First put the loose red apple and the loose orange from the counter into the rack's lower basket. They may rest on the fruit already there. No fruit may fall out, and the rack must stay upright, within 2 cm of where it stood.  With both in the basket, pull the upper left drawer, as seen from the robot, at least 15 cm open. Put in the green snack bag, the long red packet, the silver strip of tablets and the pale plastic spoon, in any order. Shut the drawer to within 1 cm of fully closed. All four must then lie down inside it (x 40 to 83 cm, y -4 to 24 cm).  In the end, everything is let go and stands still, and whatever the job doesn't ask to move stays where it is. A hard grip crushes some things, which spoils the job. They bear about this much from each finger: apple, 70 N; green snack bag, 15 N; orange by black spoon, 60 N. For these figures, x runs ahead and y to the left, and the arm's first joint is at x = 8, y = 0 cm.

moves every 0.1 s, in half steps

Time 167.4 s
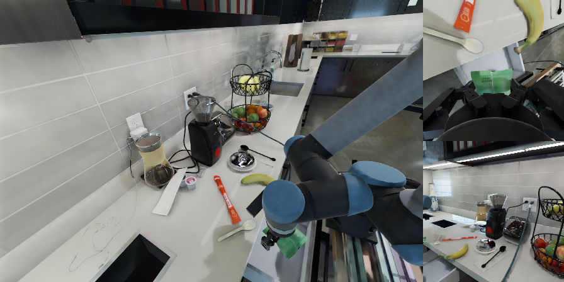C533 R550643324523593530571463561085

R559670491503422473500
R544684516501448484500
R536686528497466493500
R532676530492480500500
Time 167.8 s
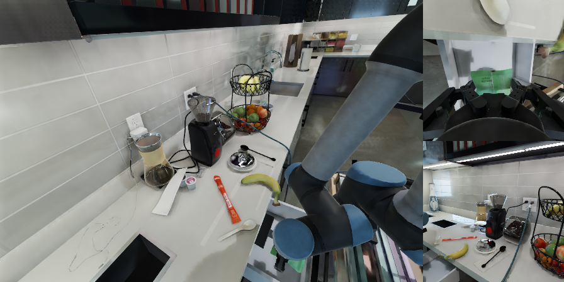C533 R555664324522591536549458576085

R530666529489490504500
R528648527487494505500
R525632524487498507500
R520604519491500504500
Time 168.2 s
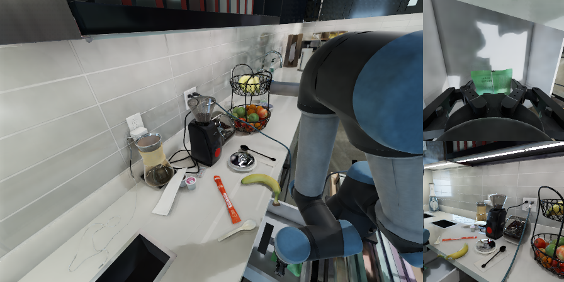C533 R558683327519593532547463580085

R515580513493500503500
R510558508
R507544505
R505536503
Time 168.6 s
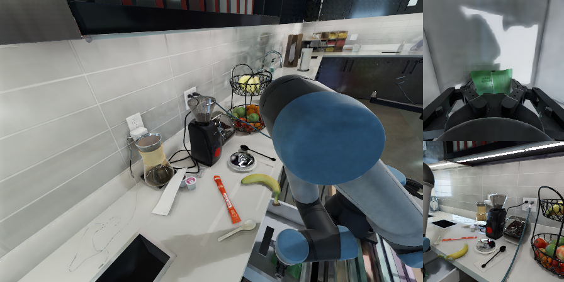C533 R559691328517594530548465581085

R503532504
R502530502
R500528502
R500510500
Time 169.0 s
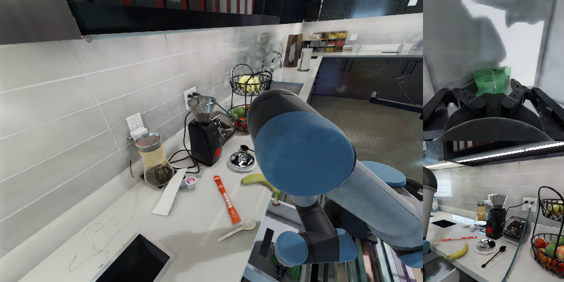C533 R559695328517594530548466581085

R498494498504500497500
R495470495506500497500
R494452491507500497500
R489432486509500494500
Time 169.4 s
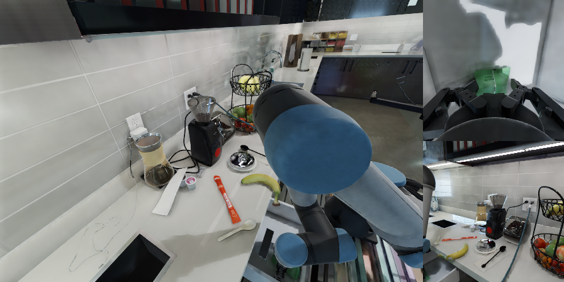C533 R559692328519593531547464580085

R488416482511500494500
R489422484511500494500
R489432486509500496500
R492452491507500497500
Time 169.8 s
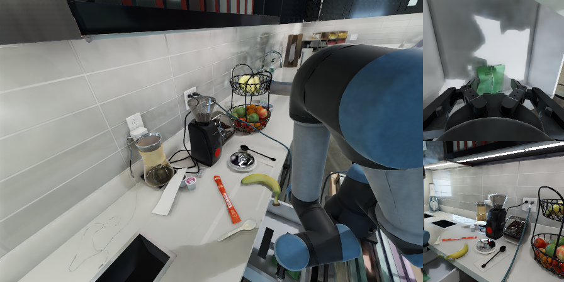C533 R558684326521591535546459579085

R495470495
R495482497
R496490499
R496494499
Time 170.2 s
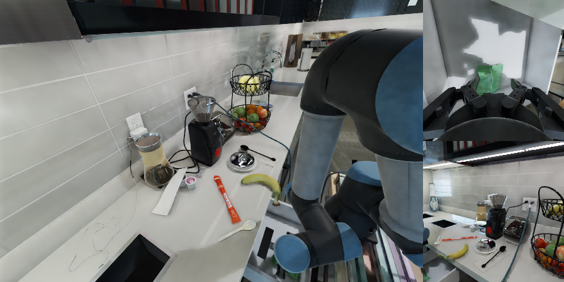C533 R558681325522590537546457578085

R496496501
hold
hold
hold
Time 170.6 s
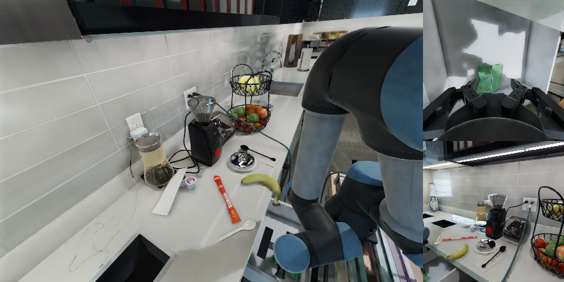C533 R558680325522590537546457578085

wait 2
R500490500500502502500
R500480500501506504500
R498448500503514507500
R498422502504524509500
R493382505507532515500
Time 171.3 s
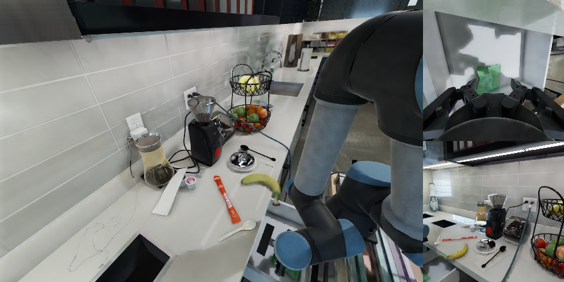C533 R557675325521591537551458575085

R490350510510538518500
R479326520511538524500
R470312532512536528500
R449314553515534536500
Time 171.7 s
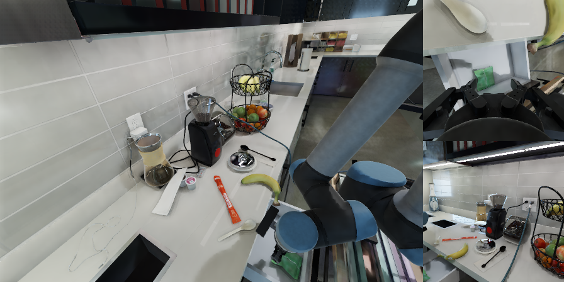C533 R554656327518591538565460565085

R430320569516532540500
R402354592517532546488
R379386611516534550488
R361428625516534552478
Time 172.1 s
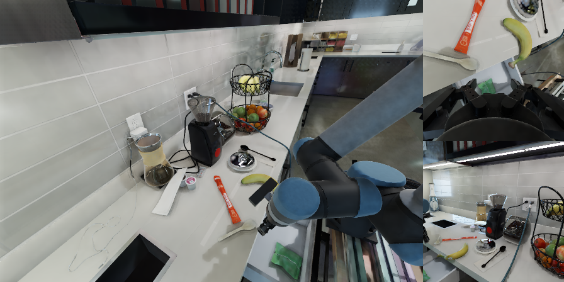C533 R543637337507591542580470553082

R351460633515534554478
R344478638515534554475
R342488641515534554481
R353510633511530547482
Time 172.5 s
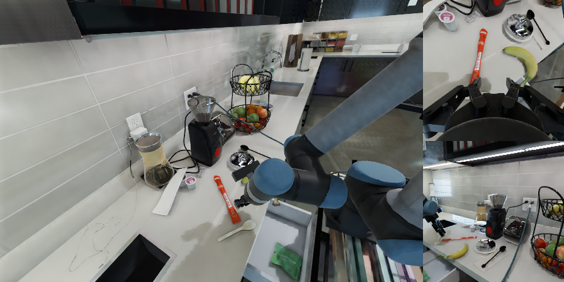C533 R524633353492588547591487539061

R363530622510526541486
R389548601508518529490
R410562583506512519494
R436558559504508511500
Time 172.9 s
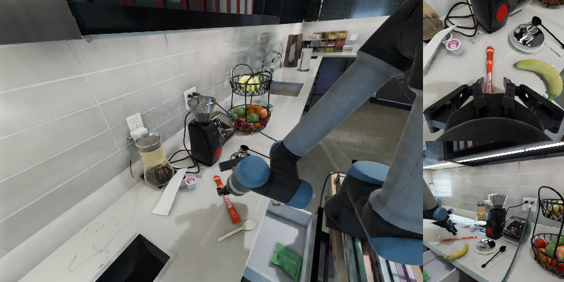C533 R510637366485584551595499531049

R457550541501504506500
R474536525
R487522515
R493514507
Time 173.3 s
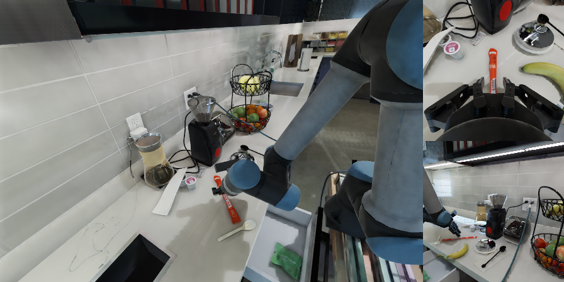C533 R506642370484584552596500530048

R496508503
R498506502
R498506500
R500504500
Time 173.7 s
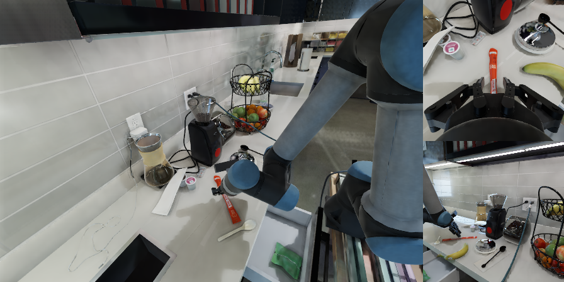C533 R505642370484584552596500529048

hold
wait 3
R497508507
R494516513
R492526520
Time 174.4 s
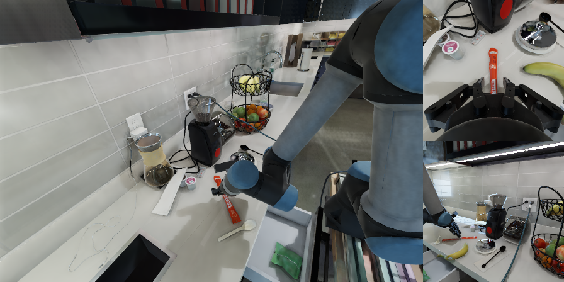C533 R505644371484584552596500529048

R490534524
R492534520
R493530516
R496522511
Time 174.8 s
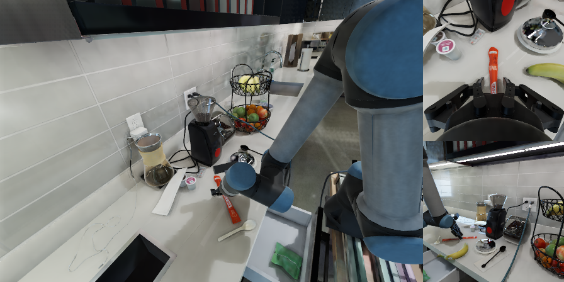C533 R504648373484584552596500529048

R497514507
R499508504
hold
R500502500500500500462
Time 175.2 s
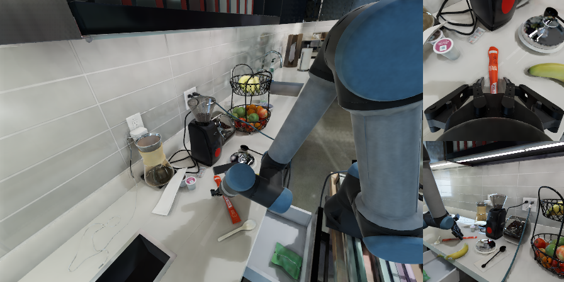C533 R504649374484584552596500529048

R500500500500500500462
R500500500500500500462
hold
R500498500500500500471
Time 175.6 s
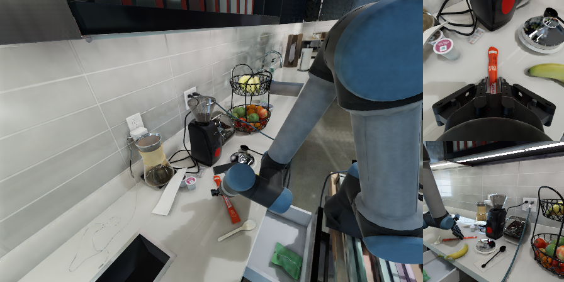C533 R504649374484584552596500529028

R504494497500498498482
R504496497500498500482
R502496498500500500482
R502496498
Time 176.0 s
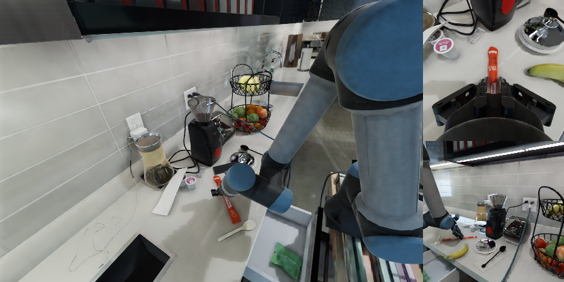C533 R504649374484584552595500530028

R502496498
R502496498
R502496498
hold
hold
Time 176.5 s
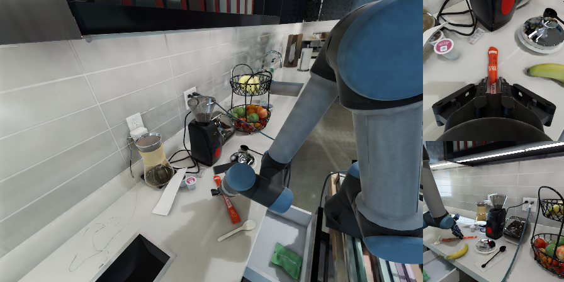C533 R504648374484584552596500529028

hold
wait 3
R504492499
R507482497
R517450491500504500490
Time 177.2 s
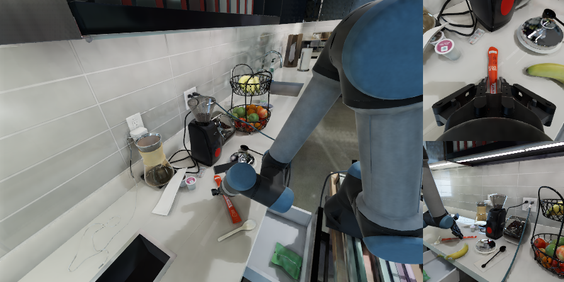C533 R505647373484584552596500529028

R524422485500508502490
R552398465501520504490
R580382448501532506490
R615410423502548510490
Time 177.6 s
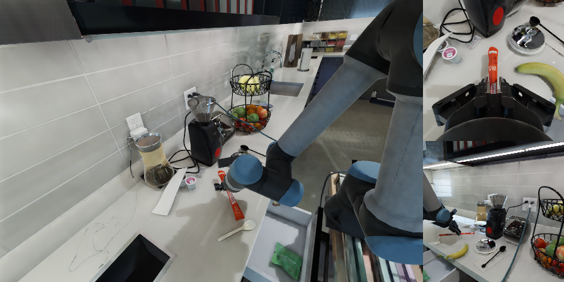C533 R510636369486584553597502522028

R644442405502560512490
R663474393503568514490
R674494389503574516490
R678500386503576516490
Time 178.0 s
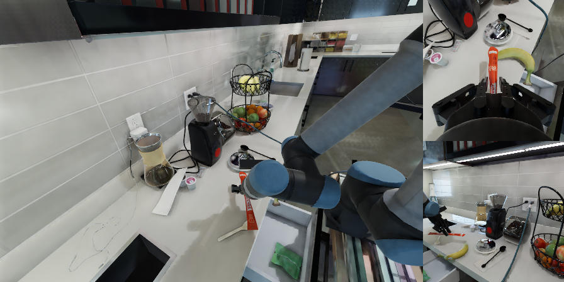C533 R528631357497583556600507495028

R679500386503578516490
R676518388503574516490
R671538393505572517490
R635584421505558517490
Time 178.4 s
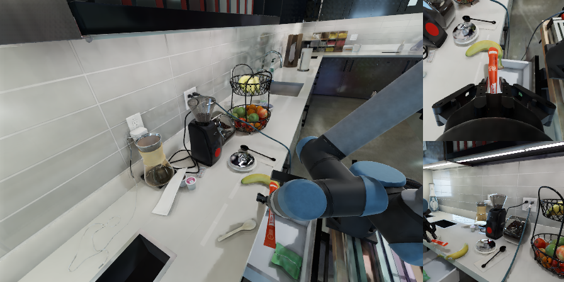C533 R549633343509583556593514465028

R600622448507546515490
R557648479509532513490
R527662501508520511490
R509668513508510511490
